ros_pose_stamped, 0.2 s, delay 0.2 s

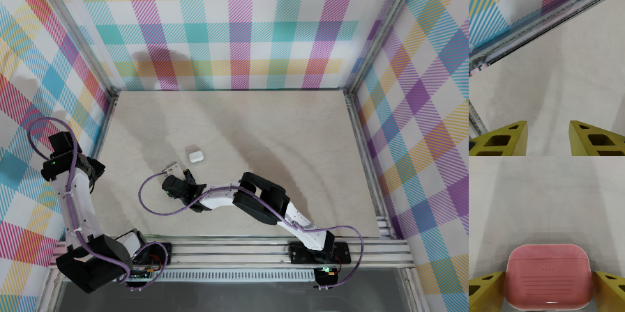R 282 219 18, 68 47 -56, 58 -82 2, 60. L 205 450 195, 28 34 -90, 85 -52 7, 29. Camera -150 -24 942, 50 1 -87, 0 -100 -1
right_pose: {position: {x: 0.2817, y: 0.2190, z: 0.0180}, orientation: {x: -0.840, y: -0.272, z: -0.450, w: 0.134}}
right_gripper: {position: 0.0598}
left_pose: {position: {x: 0.2045, y: 0.4503, z: 0.1950}, orientation: {x: -0.845, y: -0.483, z: -0.214, w: 0.081}}
left_gripper: {position: 0.0292}

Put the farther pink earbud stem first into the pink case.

right_pose: {position: {x: 0.2702, y: 0.2139, z: 0.0151}, orientation: {x: -0.843, y: -0.278, z: -0.439, w: 0.138}}
right_gripper: {position: 0.0192}
left_pose: {position: {x: 0.1976, y: 0.4427, z: 0.1922}, orientation: {x: -0.851, y: -0.481, z: -0.201, w: 0.066}}
left_gripper: {position: 0.0286}
